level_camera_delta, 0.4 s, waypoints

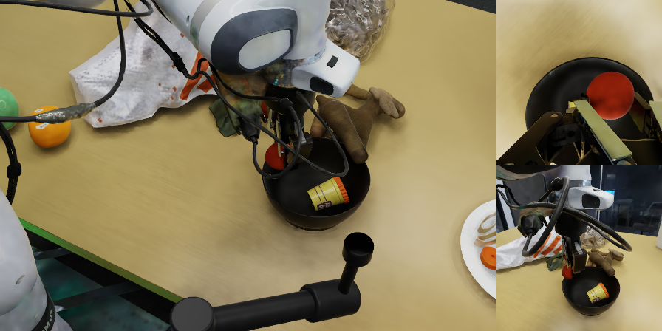R 53 744 679, 1 100 0, -28 1 96, 40. Camera 863, 0 75 66, 100 0 0

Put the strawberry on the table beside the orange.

R374505546500462500460
